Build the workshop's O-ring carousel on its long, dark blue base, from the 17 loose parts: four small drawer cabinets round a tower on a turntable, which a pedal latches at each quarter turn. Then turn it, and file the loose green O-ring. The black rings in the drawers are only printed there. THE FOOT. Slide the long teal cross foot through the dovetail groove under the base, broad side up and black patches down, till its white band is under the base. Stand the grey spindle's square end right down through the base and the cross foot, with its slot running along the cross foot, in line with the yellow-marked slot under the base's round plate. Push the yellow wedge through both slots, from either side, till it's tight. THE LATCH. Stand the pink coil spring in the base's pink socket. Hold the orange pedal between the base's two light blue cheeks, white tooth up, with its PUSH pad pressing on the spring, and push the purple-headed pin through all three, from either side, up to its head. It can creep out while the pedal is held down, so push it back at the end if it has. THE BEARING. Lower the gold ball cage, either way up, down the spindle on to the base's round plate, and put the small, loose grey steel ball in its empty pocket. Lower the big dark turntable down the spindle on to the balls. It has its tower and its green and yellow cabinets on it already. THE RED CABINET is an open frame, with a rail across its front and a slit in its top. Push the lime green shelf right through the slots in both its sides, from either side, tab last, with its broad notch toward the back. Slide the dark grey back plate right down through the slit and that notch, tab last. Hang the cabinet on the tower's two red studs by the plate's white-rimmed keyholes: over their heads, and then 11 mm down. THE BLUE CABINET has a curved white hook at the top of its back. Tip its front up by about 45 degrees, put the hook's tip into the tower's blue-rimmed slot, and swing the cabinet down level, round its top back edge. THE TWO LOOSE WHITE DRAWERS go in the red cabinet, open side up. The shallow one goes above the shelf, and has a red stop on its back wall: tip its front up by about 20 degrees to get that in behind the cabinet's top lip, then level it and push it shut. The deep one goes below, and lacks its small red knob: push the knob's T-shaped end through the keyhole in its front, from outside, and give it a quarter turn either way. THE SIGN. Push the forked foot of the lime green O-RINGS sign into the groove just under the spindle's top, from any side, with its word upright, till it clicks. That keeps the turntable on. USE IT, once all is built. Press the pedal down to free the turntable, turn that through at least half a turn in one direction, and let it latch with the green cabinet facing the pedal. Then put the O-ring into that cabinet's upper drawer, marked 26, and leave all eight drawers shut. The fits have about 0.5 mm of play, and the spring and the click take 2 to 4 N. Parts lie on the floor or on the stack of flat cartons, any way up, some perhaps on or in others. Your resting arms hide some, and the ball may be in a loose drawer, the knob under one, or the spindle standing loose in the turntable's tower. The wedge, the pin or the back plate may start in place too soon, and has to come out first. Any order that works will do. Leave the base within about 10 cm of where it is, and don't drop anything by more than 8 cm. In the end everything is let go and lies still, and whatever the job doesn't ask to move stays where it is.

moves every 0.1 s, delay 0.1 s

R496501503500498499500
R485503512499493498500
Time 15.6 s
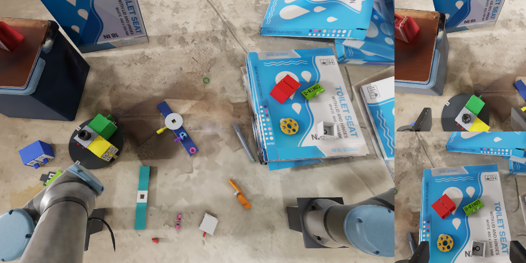C571 R627584330500587549600499501088 L375587325500588548600498503088

R468507524497484496500
R449511535496476494500
R432516542495469493500
R416523545495464492500
R404530543494459491500
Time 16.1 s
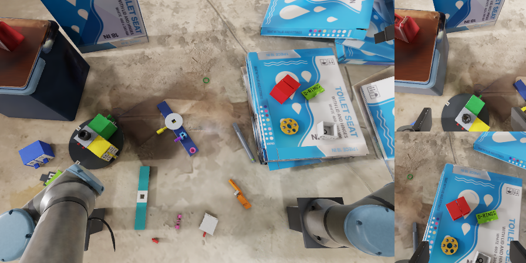C571 R603590345491591541592491539088 L375587325500588548600498503088

R393536538495456491500
R387542531495455491500
R384547522496455492500
R387550511496457493500
R394550502497460494500
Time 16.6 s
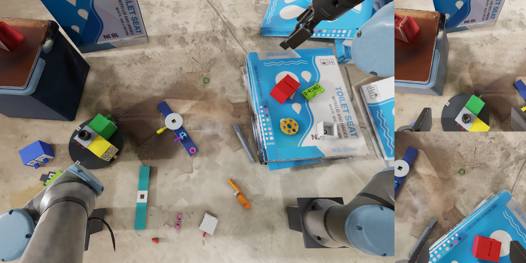C571 R557608357482595525549486586088 L375587325500588548600498503088

R405548495497464495500
R421543492498469496500
R440534491498477497500
R463521493499486498500
R483509496500494500500
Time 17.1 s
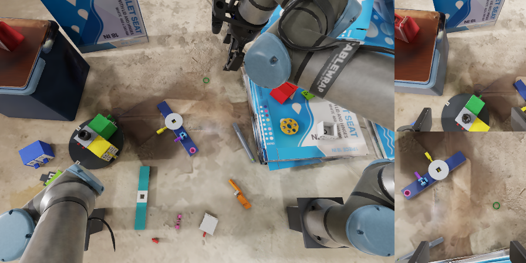C571 R521627354479597512501488599088 L375587325500588548600498503088

R495502499
hold
hold
hold
R494502499499498500500
R480512495499492499500
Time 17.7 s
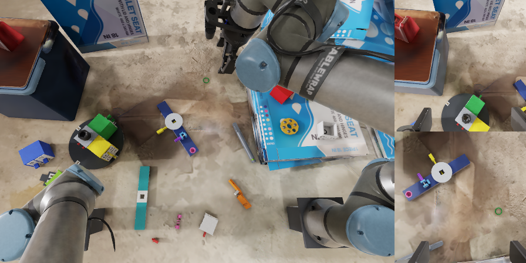C571 R518629354479597511497488599088 L375587325500588548600498503088

R459527488499484498500
R439543479498475497500
R424555469498469497500
R414568458497463497500
R409578445497459497500
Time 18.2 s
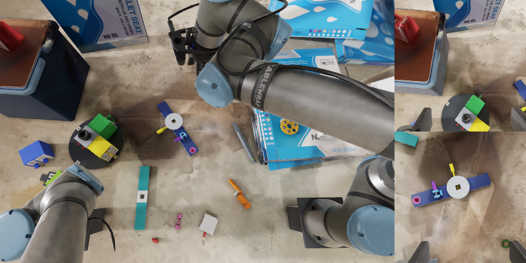C571 R490648343480598500459492591088 L375587325500588548600498503088

R410587434496456497500
R416592423496456498500
R425596417495456499500
R436595413495458499500
R449591415495460499500
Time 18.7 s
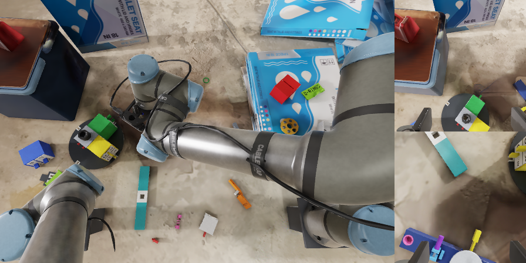C571 R456685312489598484413498549088 L375587325500588548600498503088

R462582420496465499500
R474570431496471500500
R484553447497478500500
R492534467498486500500
R497515486499494500500
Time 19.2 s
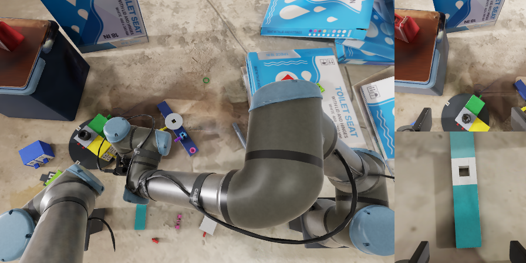C571 R442717280500597475400500503088 L375587325500588548600498503088

R499505496
hold
hold
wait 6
R500505499500500500481
R501511497500500500481
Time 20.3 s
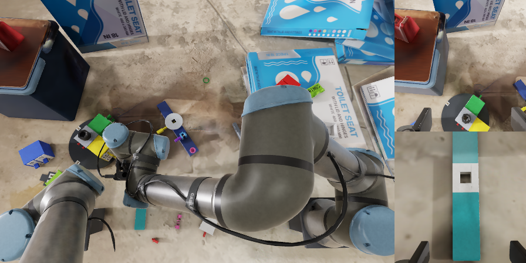C571 R441720278500597474400500500087 L375587325500588548600498503088

R501515495500500500481
R501515494
R501510495
R501510496
R501510496
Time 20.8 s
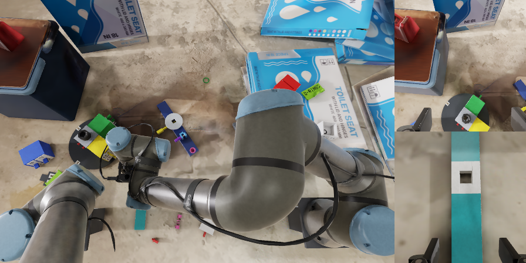C571 R441725277500597474400500500069 L375587325500588548600498503088

R501511495
R500509496
R501509496
R500508497
R500507496
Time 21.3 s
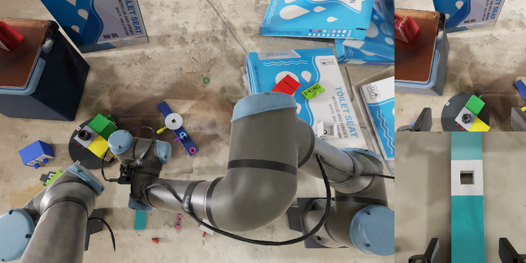C571 R442729275500597474400500500069 L375587325500588548600498503088

R500507497
R500506497
R501506497
R500505497
R501505497
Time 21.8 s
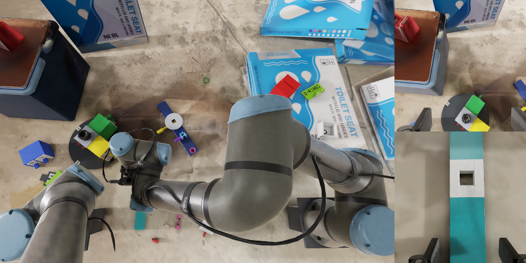C571 R441732274500597474400500500069 L375587325500588548600498503088

R500504498
R500503498
R500503498
R500503498
R501503498
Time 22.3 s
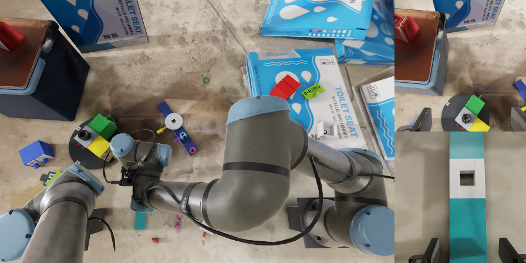C571 R441733274500597474400500500069 L375587325500588548600498503088

R500503498
R500503498
R500504498
R500503498
R500503498
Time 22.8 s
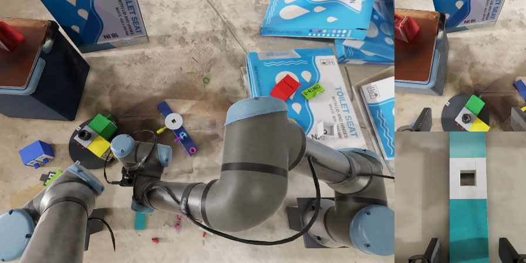C571 R442735274500597474400500500069 L375587325500588548600498503088

R500502498
R501503498
R500503498
R500503498
R500502498
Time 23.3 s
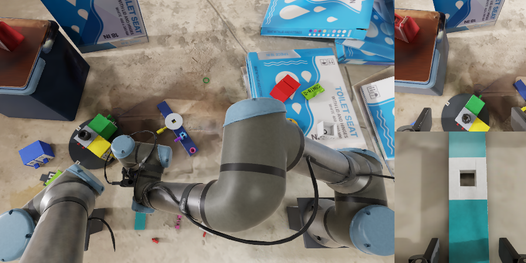C571 R442736273500597474400500500069 L375587325500588548600498503088

R500500499
hold
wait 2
R500499499500500500460
R500499500500500500460
R500499500500500500460
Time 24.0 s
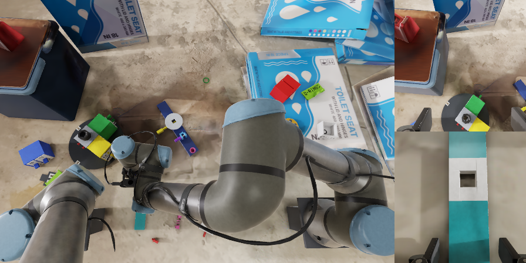C571 R442736273500597474400500500060 L375587325500588548600498503088

R500499500500500500460
R500499500500500500460
R500499500500500500460
R503477504500502500460
R505456507500504500490
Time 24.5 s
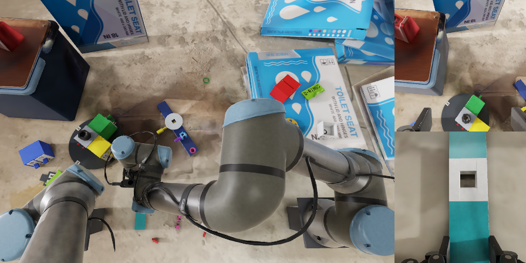C571 R442735273500597474400500500044 L375587325500588548600498503088

R516448520500511500490
R525458531501517500490
R520477525501513500490
R507490511500506500490
hold
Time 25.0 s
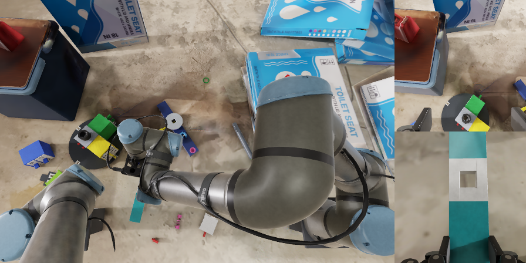C571 R449718282496597475401500516044 L375587325500588548600498503088

hold
hold
hold
hold
hold
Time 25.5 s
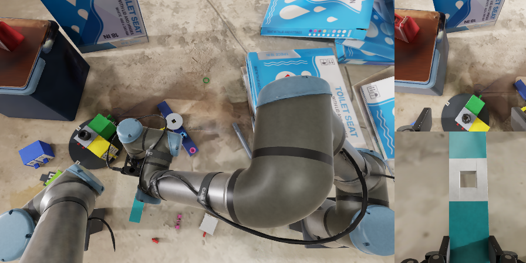C571 R449718282496597474401501516044 L375587325500588548600498503088

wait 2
R503499510500501500490
R513498536501506500490
R529496573501514500490
R549494606501521500490
R568491628500526500490
R588490636501529500490
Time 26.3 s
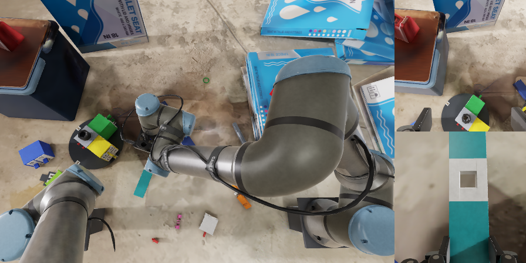C571 R464717316491597477408501539044 L375587325500588548600498503088

R561492587501519500490
R571492582501520500490
R585492586500522500490
R577493575500520500490
R573494560501517500490
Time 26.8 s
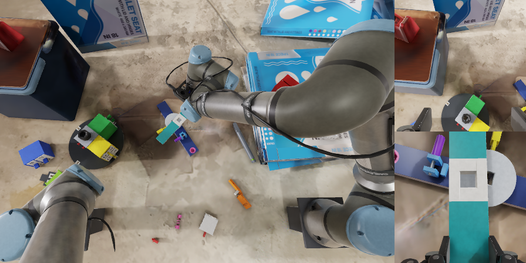C571 R497715357484597481426501567044 L375587325500588548600498503088

R576494553501517500490
R590493561501520500490
R557494535500512500490
R525496515500505500490
R506497503
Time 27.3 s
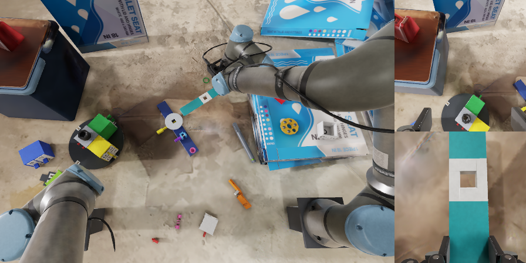C571 R529713379481597486444501583044 L375587325500588548600498503088

R499497500
R498498500
R499498500
R499498500
R499498500
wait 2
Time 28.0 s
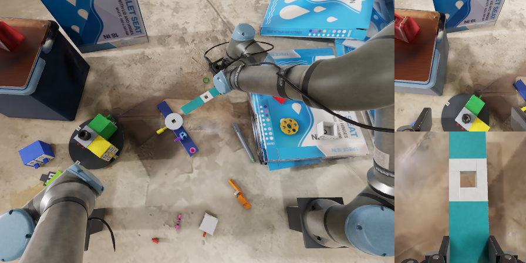C571 R528712379481597486444501583044 L375587325500588548600498503088

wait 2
R500505500
R500511500
R500516500
R501518499
R501517499
R500516499
R500511500
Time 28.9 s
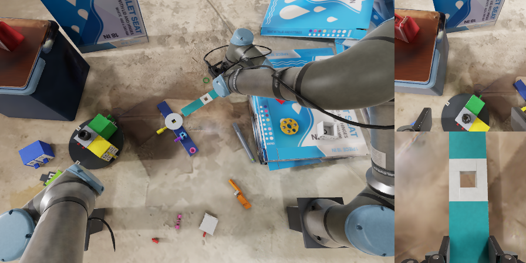C571 R528718379481597486444500583044 L375587325500588548600498503088

R500511500
R500511500
R501512500
R500510500
R500510500
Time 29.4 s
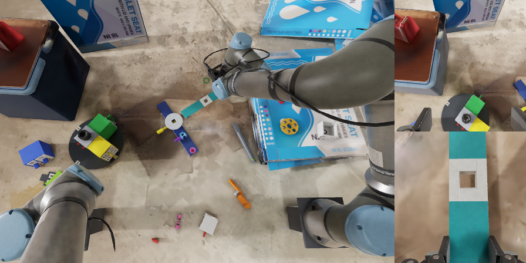C571 R528723379481597486444501583044 L375587325500588548600498503088

R500510500
R500509499
R500508499
R499508499
R500508499
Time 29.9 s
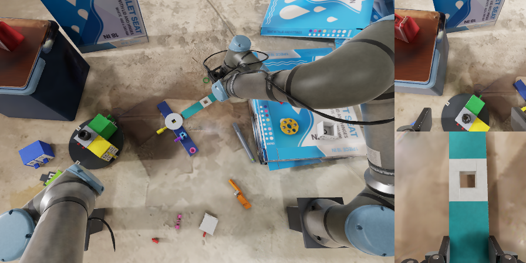C571 R528725379481597486444500583044 L375587325500588548600498503088

R500507499
R500506500
R499506499
R499505499
R500505499
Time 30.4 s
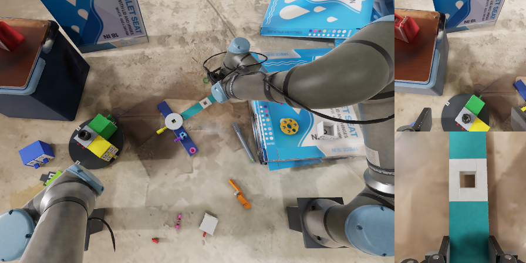C571 R528728378481597486444500583044 L375587325500588548600498503088

R501505500
R500505499
R500505499
R500505500
R500506499
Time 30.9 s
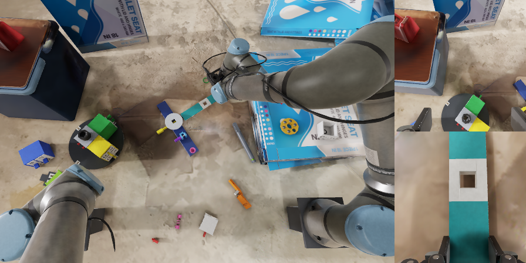C571 R527729378481597486444500583044 L375587325500588548600498503088

R500505499
R500505499
R500505499
R500505499
R500504499
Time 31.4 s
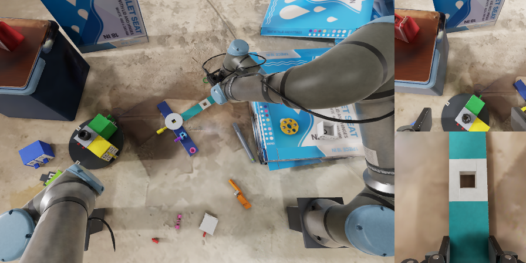C571 R527730378481597486444500583044 L375587325500588548600498503088

R500504500
R500503500
R500503500
hold
hold
hold
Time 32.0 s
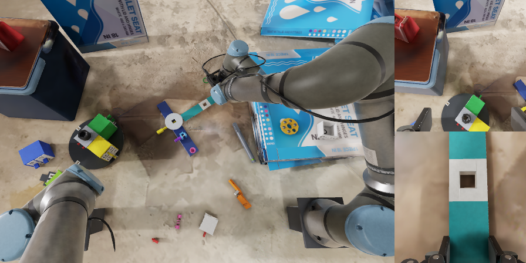C571 R527731378481597486444501583044 L375587325500588548600498503088

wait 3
R498503498
R495507496500500501490
R493510494
R493510494500501501490
R495507496
R495504496
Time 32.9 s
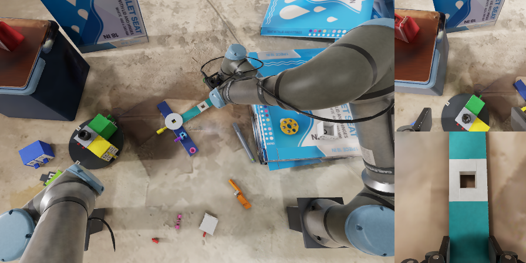C571 R525734376480597487444500583044 L375587325500588548600498503088

R494503495
R494502494
R495502494
R495501495
R494500496
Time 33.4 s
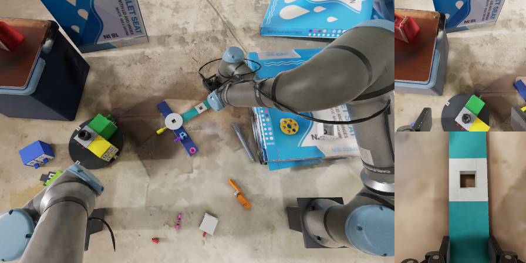C571 R522735374479597487445500583044 L375587325500588548600498503088

R494500496
R494500496
R495500496
R495500496
R496500496
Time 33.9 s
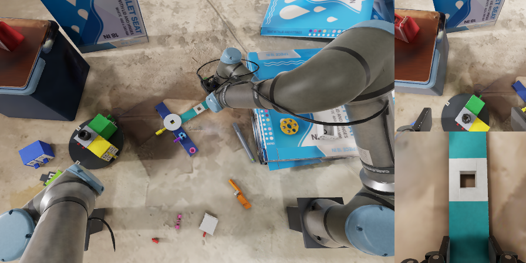C571 R520735373480597487445500583044 L375587325500588548600498503088

R496500496
R496500497
R497500498
R498499498
R498499498
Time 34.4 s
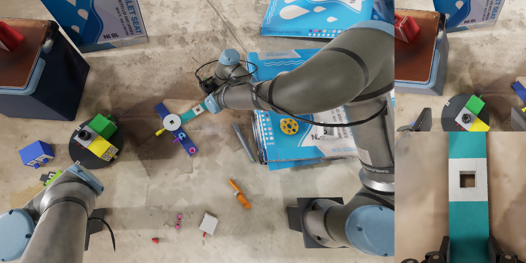C571 R519735372480597487444500583044 L375587325500588548600498503088

R497499498
R497499498
R497499498
R498499499
R498499499
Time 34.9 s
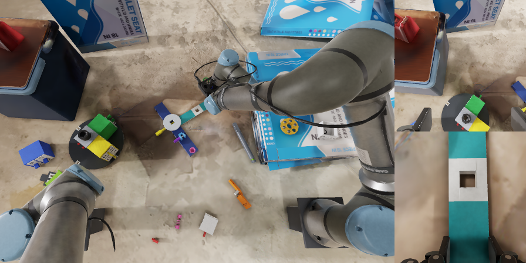C571 R518735371480597486444500583044 L375587325500588548600498503088

R498499499
R497499498
R497499498
R498499499
hold
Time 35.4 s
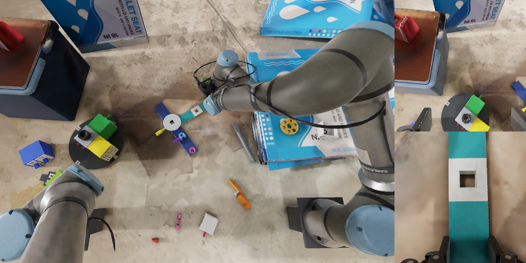C571 R517735371480597486445500583044 L375587325500588548600498503088

hold
hold
R499499500500500501514
R499498500500500501512
R499498500500500501512
R501499500500500500508
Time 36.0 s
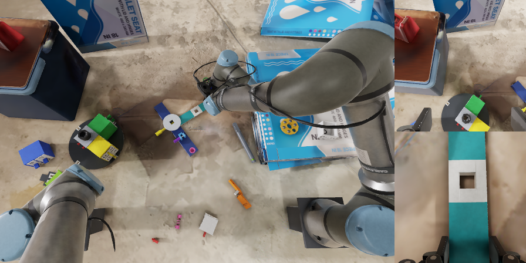C571 R516735371479597486445499583057 L375587325500588548600498503088

R514490509500500499500
R527481517501500497500
R536474525502500497500
R535474525503500497500
R536474525503500497500
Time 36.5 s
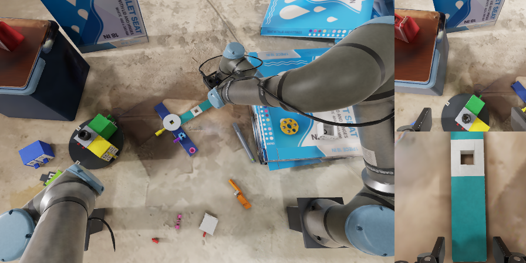C571 R525729376482598488444500583057 L375587325500588548600498503088

R536473524503500496500
R523482516
R509492507
hold
hold
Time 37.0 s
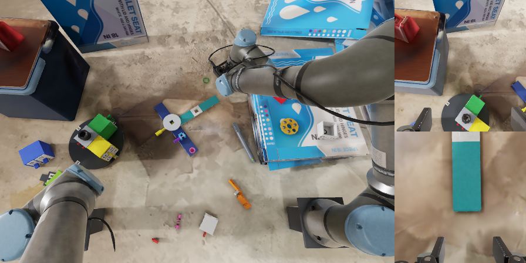C571 R536721383486599491444500583057 L375587325500588548600498503088

hold
R498505501500499500469
R497511502500499500469
R495516502500498500469
R496517501499498500485
R495517501
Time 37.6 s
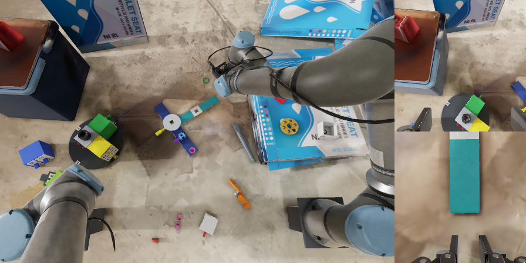C571 R535725384486599490443500582025 L375587325500588548600498503088

R496517501
R496517501500499500500
R495517501
R494517500500498500500
R494516500
